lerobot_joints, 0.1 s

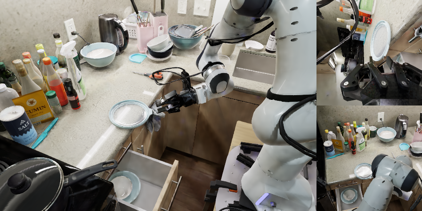R joints -53 33 4 -134 88 103 93, 468 -178 48, 77 60 -22, -4 -29 -96, 46. Camera 167 482 674, 32 -69 -65, -91 -42 0
{"j1.pos": -53.1, "j2.pos": 32.7, "j3.pos": 3.6, "j4.pos": -133.9, "j5.pos": 88.3, "j6.pos": 103.4, "j7.pos": 93.4, "grip.pos": 52}

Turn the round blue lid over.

{"j1.pos": -55.5, "j2.pos": 40.6, "j3.pos": 4.5, "j4.pos": -132.1, "j5.pos": 93.9, "j6.pos": 98.3, "j7.pos": 92.3, "grip.pos": 51}
